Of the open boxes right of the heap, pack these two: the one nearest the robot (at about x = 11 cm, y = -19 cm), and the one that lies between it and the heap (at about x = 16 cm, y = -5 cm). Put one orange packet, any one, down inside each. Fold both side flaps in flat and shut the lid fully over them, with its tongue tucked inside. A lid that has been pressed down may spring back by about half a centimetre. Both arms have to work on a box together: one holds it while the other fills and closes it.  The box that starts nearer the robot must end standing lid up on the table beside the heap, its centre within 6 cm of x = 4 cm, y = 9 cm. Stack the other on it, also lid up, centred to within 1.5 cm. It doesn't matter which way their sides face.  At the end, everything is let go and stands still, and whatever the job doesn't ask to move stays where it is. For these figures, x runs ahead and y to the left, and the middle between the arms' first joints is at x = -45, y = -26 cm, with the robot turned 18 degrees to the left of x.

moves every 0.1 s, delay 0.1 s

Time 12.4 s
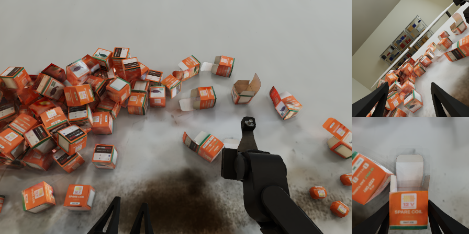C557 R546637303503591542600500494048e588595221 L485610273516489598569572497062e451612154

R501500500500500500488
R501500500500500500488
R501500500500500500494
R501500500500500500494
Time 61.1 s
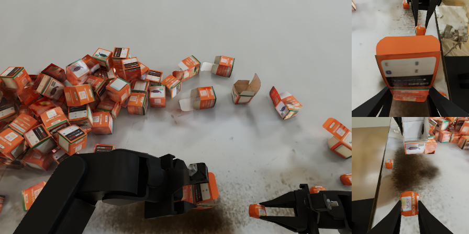C557 R549627273406534505506500600022e630582211 L515615278570571502503501400047e438583218

R475499520500493506500
R494503508499497502500
R503505504
R502501501
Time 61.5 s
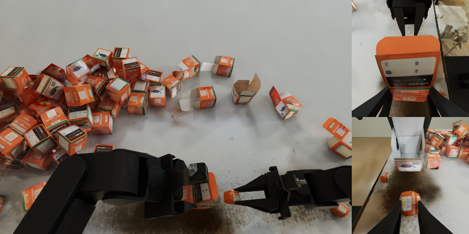C557 R539627278403525496496499600022e618579225 L515615278570571502503501400047e438583218

R501499501
R501498502
R501498502
R501499501
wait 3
R499473500
R497445499
R484435501504500503500
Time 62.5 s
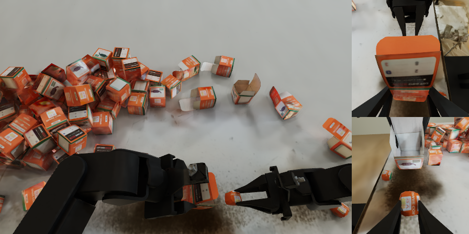C557 R539622279404529495496503600022e618579225 L515615278570571502503501400047e438583218

R472453496504499502500
R465478491
R462490490500498502500e488505505
R471503492e489505504
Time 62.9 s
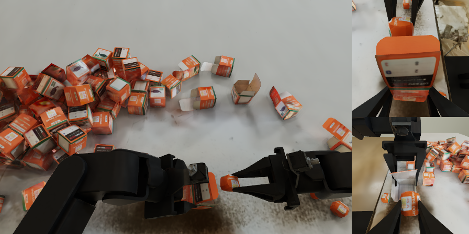C557 R531605280404527498498499600022e619580224 L515615278570571502503501400047e438583218

R481510490500497500500
R485512495
R485517496
R489516497
